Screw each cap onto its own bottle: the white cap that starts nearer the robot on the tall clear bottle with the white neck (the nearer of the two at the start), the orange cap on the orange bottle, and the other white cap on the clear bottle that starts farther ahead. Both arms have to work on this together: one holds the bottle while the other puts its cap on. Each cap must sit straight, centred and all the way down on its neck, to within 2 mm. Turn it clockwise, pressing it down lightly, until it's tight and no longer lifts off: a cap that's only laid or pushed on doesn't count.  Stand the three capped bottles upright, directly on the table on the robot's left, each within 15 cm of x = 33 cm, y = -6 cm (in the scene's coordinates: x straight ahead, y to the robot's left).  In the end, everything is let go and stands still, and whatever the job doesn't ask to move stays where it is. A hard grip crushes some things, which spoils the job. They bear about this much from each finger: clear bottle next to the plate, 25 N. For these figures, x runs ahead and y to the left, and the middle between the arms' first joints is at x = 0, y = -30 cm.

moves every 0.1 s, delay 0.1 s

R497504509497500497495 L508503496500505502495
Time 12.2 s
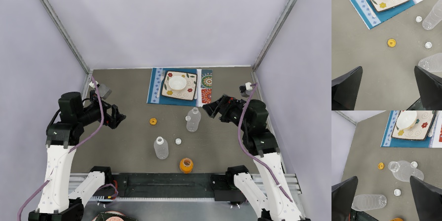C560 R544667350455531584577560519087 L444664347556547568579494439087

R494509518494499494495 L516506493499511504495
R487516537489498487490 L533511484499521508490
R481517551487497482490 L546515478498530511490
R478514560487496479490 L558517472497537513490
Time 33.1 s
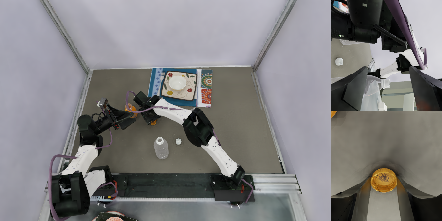C560 R472740371480594529582500557039 L456683351583498556506401488071

R503498501500501500494
R504498501500501500494
R503486501500501500494
R503475501500501500504
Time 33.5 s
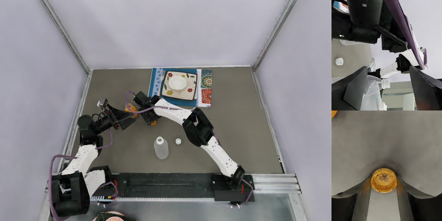C560 R472740371480594529582500557039 L456683351583498556506401488071

R505457498493507504500
R506438495486514510500
R505434490474526519500
R508442481461535524500
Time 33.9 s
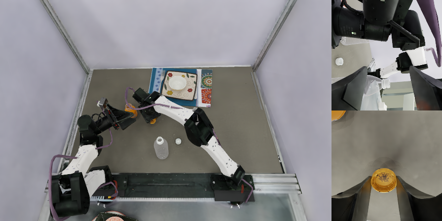C560 R472732371478594525585505553039 L456683351583498556506401488071

R509447473451541525500
R503439468446543527500
R491425466445542528500
R485415465443541528500
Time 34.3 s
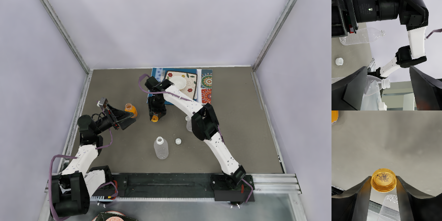C560 R476725368465594498593535508039 L456683351583498556506401488071

R484408465440537527500
R488405467437534525500
R492408470435530522500
R494412473434526519500
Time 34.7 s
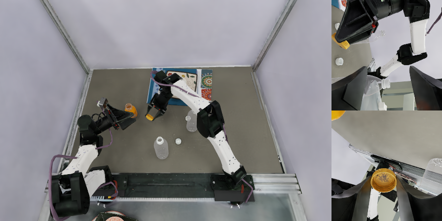C560 R472709361441576472577544454039 L456683351583498556506401488071

R489422476444520516500
R484429476453515515500
R483440478468510512500
R481447480480505512500
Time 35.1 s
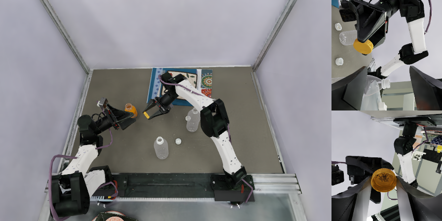C560 R470697356426551456559518422039 L456683351583498556506401488071

R486454486490502511500
R492460491494501509500
R498466494495501508500
R501468495496500507500
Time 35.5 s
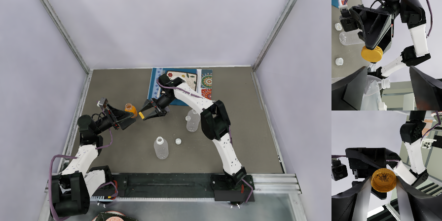C560 R465693354423544454556513418039 L456683351583498556506401488071

R502469494497500507500
R502468493497499507500
R502468493497499507500
R503468493497499507500
